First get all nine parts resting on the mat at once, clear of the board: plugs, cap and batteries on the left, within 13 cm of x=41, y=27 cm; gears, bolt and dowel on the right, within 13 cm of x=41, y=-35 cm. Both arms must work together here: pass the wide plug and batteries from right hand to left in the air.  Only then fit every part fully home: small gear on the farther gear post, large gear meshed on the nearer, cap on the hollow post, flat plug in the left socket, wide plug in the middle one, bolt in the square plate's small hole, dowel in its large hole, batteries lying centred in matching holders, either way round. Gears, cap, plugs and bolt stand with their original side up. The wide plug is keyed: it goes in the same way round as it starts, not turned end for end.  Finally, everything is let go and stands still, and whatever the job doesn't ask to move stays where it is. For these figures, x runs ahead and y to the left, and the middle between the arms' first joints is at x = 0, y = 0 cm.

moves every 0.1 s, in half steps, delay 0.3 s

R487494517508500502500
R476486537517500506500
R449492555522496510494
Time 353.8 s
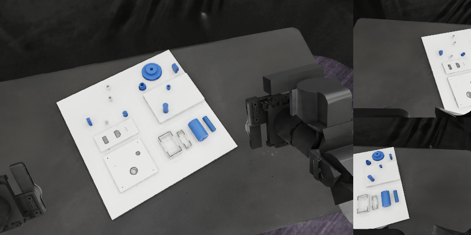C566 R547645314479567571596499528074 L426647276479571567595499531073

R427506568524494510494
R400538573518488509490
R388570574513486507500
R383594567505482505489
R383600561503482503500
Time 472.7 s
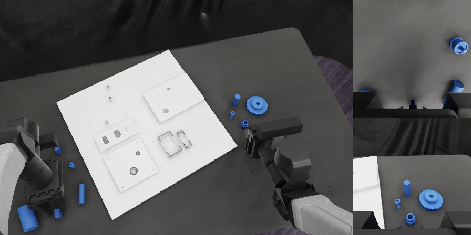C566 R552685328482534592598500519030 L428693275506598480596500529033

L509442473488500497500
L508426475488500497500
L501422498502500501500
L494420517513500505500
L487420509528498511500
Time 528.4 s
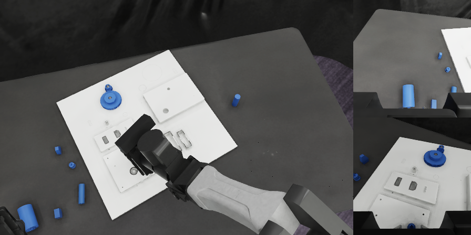C566 R475691312439559553565500576032 L417665264468564570591500542032

R494482509505500505500
R494484509505500505500
R494484507505500505500
R492470506505500505500
R492458506505500505500
R494440507503500505500
R494422509505500505500
R494402509505502505500
R494386509506502508500
R521386522507510506500
R552396532505516505500
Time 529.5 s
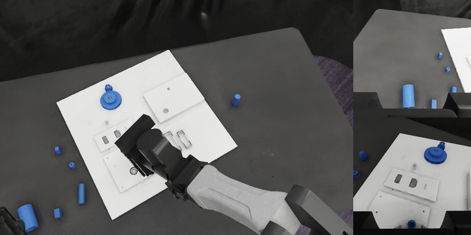C566 R475689311439560552565500576031 L417665264468564570591500542032

R594424551503526503500
R626446570505536503500
R644468573503538503500
R651488564502538501500
R645492562502536501500
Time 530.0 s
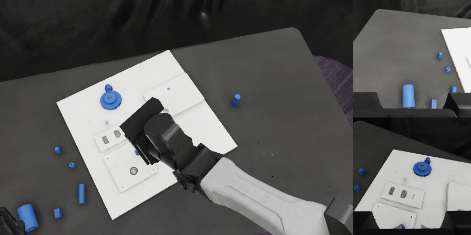C566 R484674319442556560572500569031 L417665264468564570591500542032

R639486561504536501500
R636478564506536502500
R636472564508534502500
R635470568510534503500
R635470568512534503500
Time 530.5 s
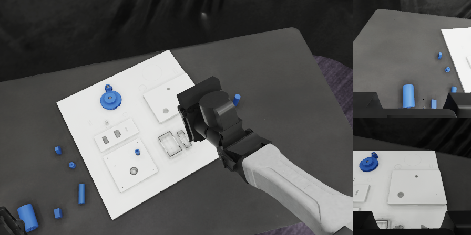C566 R515678333462559571588500547031 L417665264468564570591500542032

R615474565516530502500
R594478566518526503500
R553502543512514501500
R524530519502506499500
R505528505
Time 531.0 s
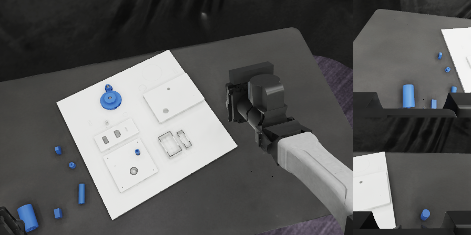C566 R543677345481557580597501523031 L417665264468564570591500542032

R501518502
R500504506
R500496508
R500496508
R500498508
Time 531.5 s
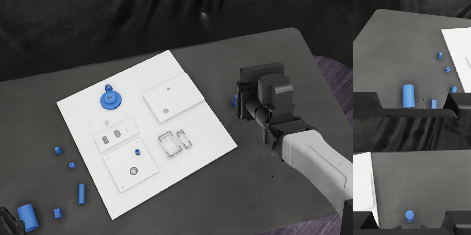C566 R546681347483558580598501521031 L417665264468564570591500542032

R500500506
hold
hold
hold
hold
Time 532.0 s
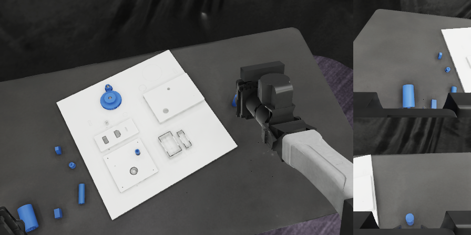C566 R546680348483556581598501521031 L417665264468564570591500542032

hold
R497504512
R492506523502498499500
R490510532
R486502540506498500500
R485484542512498501500
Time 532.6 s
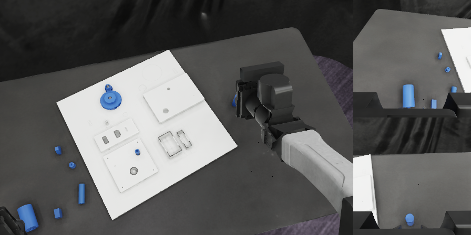C566 R546684348483558580598501521031 L417665264468564570591500542032

R486476538514498502500
R488476532514498502500
R489482528510498501500
R490488522508498500500
R492490516504498499500
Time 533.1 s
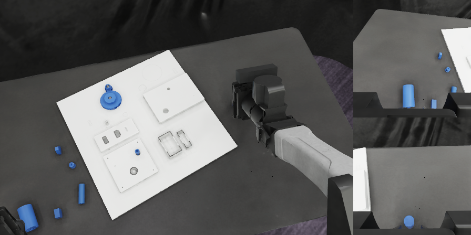C566 R545688351483558580598500521031 L417665264468564570591500542032

R492490514
R491488512
R491486512
R493484513
R491486510
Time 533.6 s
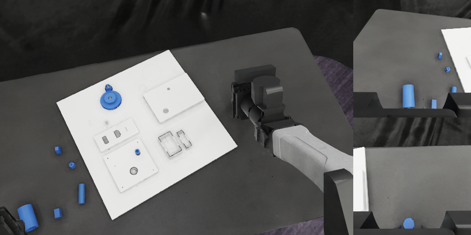C566 R545690351483558580598500521031 L417665264468564570591500542032

R491486510
R493486511
R494486509
R497488510
R498490506
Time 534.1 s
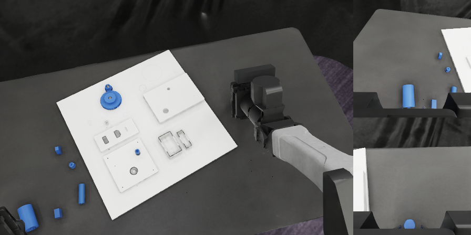C566 R544690352482557580598500522031 L417665264468564570591500542032

R499496502
R500498500
hold
hold
R500500500500500500476
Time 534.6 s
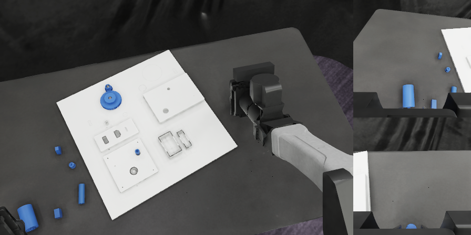C566 R544688353482556581598500522031 L417665264468564570591500542032

R500500500500500500476
R500500500500500500489
R500500500500500500495
R500500500500500500495
R500500500500500500495
R500486500
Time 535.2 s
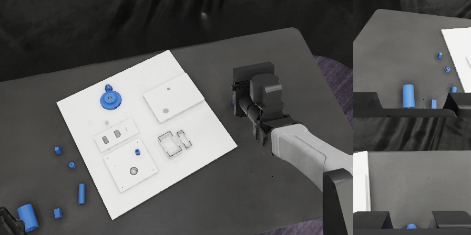C566 R544688353482556581598500522013 L417665264468564570591500542032

R500472500
R501454498
R502440492
R493426478494496498490
R483410469497494497490
R445420440495482497490
R413444415493474494490
R388474390486466492490
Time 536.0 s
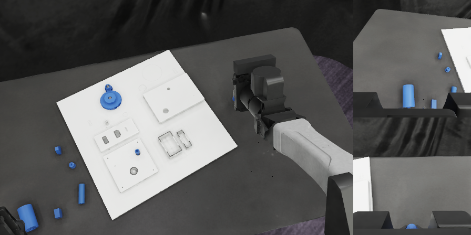C566 R541678354480555581597499524013 L417665264468564570591500542032

R380496380482464491490
R388510374480466491490
R396512376480468489490
R400510377482468489490
R401506379482468489490
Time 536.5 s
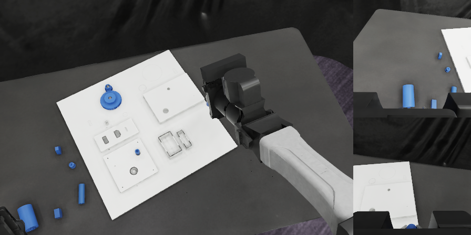C566 R514671337461558572587499549013 L417665264468564570591500542032

R400498383484468490490
R396488390486468492490
R392486398487468493490
R394500400486468490490
R409528421487476493490
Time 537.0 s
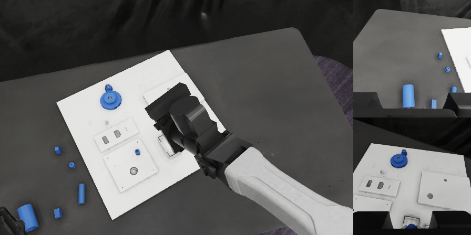C566 R490671316447564556572498570013 L417665264468564570591500542032

R426548444491482496490
R468568471493494496490
R491570494
R511566497493504496490
R526570488488504491490
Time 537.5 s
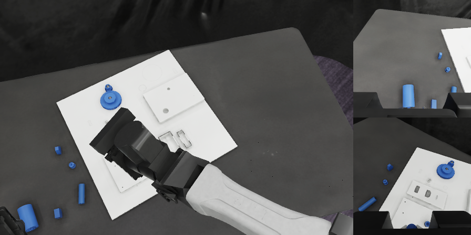C566 R469672302438566543556498583013 L417665264468564570591500542032

R525558490488504491490
R523544491491506494490
R518530494493506496490
R517526496495506497490
R516524496495504497490
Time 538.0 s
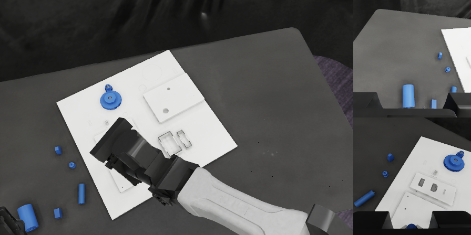C566 R470680301440568542556498583013 L417665264468564570591500542032

R516524496492504498490
R514520495494504498490
R509512498496504499490
R504506499
hold
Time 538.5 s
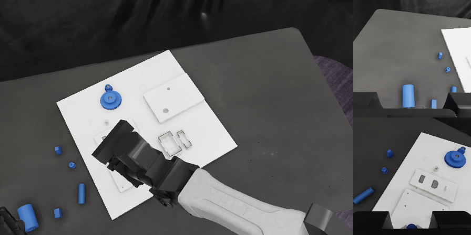C566 R471682300441569541556499583013 L417665264468564570591500542032

hold
hold
hold
R501502502
R501504502502498499490
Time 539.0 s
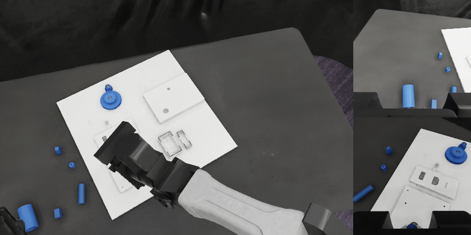C566 R472683300441570541557500582013 L417665264468564570591500542032

R501506502503496497490
R503508503505494495490
R503508503505494495490
R503512503506492493490
R503512503505492495490
R503512503505494495490
R501512502505494495490
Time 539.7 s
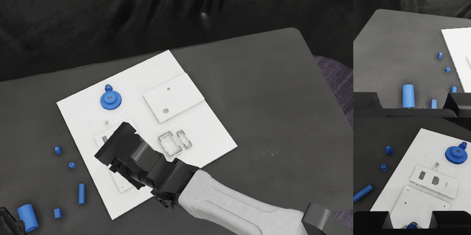C566 R472684299441570541556499583013 L417665264468564570591500542032

R500512506505496497490
R496510507505496497490
R496510507503496497490
R498510506503496495490
R501510504502496494490
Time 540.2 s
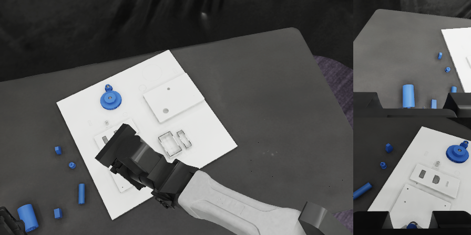C566 R472685300441569541556499583013 L417665264468564570591500542032

R501510502502496494490
R501510502502496494490
R501510502502496494490
R502510501502496494490
R502510499500496494490
R503506497
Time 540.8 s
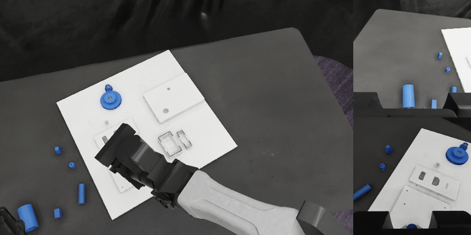C566 R471685300440569542555498583013 L417665264468564570591500542032

R503498497
R503498497
R503498497
R503498497
R505498497
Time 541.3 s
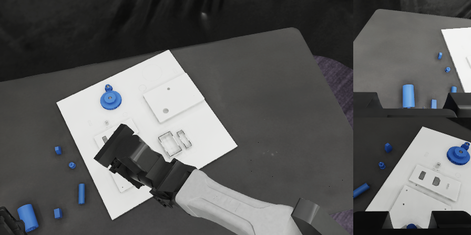C566 R471687301441569541554497584013 L417665264468564570591500542032

R505498497
R503498497
R503498497
R505498497
R505500497501502504490
R505500497502502507490
R505500495502504509490
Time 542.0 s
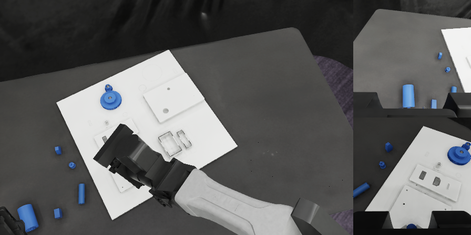C566 R471686301441570541554496584013 L417665264468564570591500542032

R507500496503504513490
R507500496504506516490
R507502496504506516490
R507500496502508515490
R507500496502508517490
R507500496502508517490
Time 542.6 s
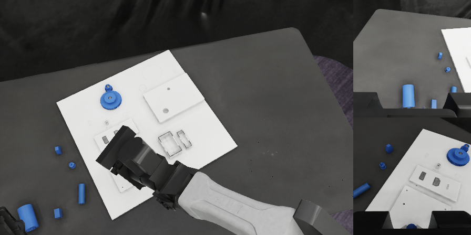C566 R471687301438566543554496584013 L417665264468564570591500542032

R507500496501508519490
R509502496501508519490
R507504496502508517490
R507504498500508515490
R507504498499506512490
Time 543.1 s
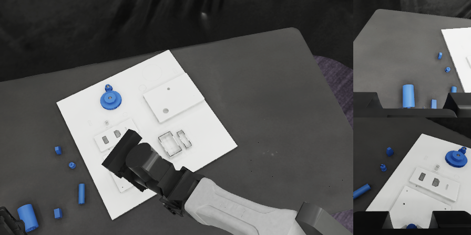C566 R472687300434560546555497583013 L417665264468564570591500542032

R505504497497506510490
R505504497498506508490
R505504497498506508490
R505504497497506505490
R505504497497504503490
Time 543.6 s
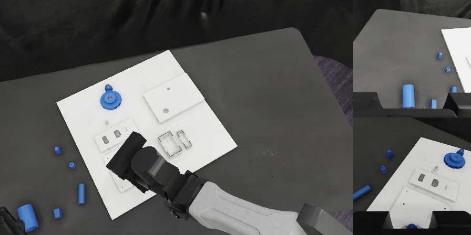C566 R472687300433558547556497583013 L417665264468564570591500542032

R503504497
R503504497
R503504497
R503504497
R503504497
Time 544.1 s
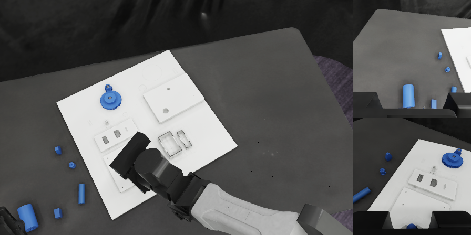C566 R472687300432556548558500582013 L417665264468564570591500542032

R503504497
R503504497
R503504497
R502502499 L495488526509500504500
R502498499 L491478549520500509500
R502498501499500498524 L497476584529504514500
R501498498499500498524 L506482611536508513500
R501498498499500498521 L524508628532514510500
R490484506 L537526636531516508500
R482472514508500510500 L547548630523520506500
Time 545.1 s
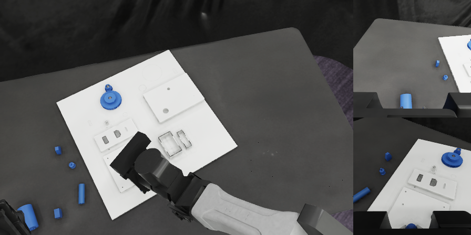C566 R474689299434559547558500581036 L417663273468556577592500538032

R479468517510500511500 L553560621517522505500
R479456517509500513500 L548566595508518502500
R478442515509500513500 L542566575502516501500
R478424515509500513500 L531554547496510499500
R478406515509500513500 L523542531492506500500
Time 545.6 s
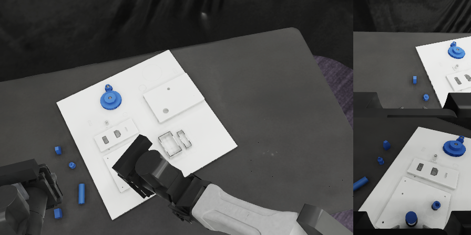C566 R476691298436562546558500581037 L428678295481552583597500523032

R479392515509500513500 L512512526
R482392512508500510500 L506494524
R495398511504506507500 L501490519
R510406509501510504500 L500494515
R556420515499526502500 L500494515
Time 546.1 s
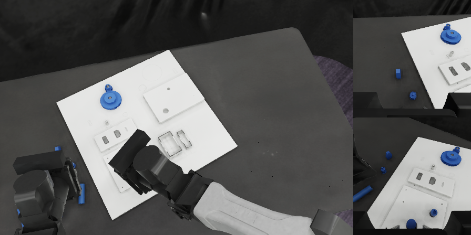C566 R473681300434558547558500581037 L433688298486558580598500518032

R596430519499538502500 L500494515
R635446523500546500500 L499496512
R660470521497550497500 L498498508
R668492515493548494500
R665500510491546494500
